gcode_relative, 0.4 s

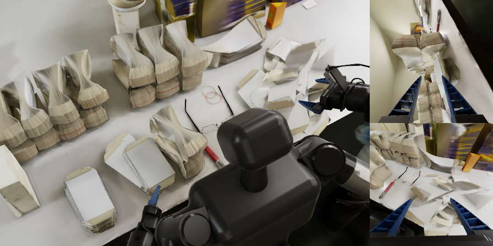R 236 -409 180, 74 32 -59, 37 -93 -4, 101. L 208 186 90, 71 -68 -18, -8 18 -98, 51. Camera -317 385 1667, 39 -23 -89, -50 -87 0

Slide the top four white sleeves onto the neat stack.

T2 G91 G1 X-9.8 Y-9.1 Z-11.8 A-1.6 B2.4 C2.2 S50.2
